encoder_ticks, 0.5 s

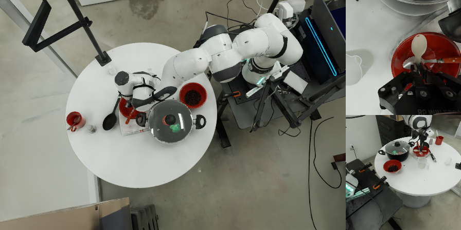R joints 13 57 -22 -85 27 135 31, 694 -58 76, -3 1 -100, 76 65 -2, 12. Camera 626 450 1430, -8 -26 -96, -95 31 0
2201,2698,1794,1086,2350,3585,2400,12

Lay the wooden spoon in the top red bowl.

2192,2728,1799,1124,2356,3591,2409,0
